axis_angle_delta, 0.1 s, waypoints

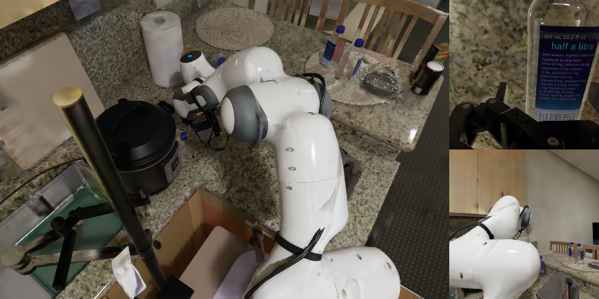R 450 540 38, 12 -12 -99, 57 82 -3, 88. Camera -211 69 934, 52 33 -79, 53 -85 0

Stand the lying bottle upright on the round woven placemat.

position: 0.4 0.7 -1.2; rotation: 0.93 -0.36 0.09 1.7
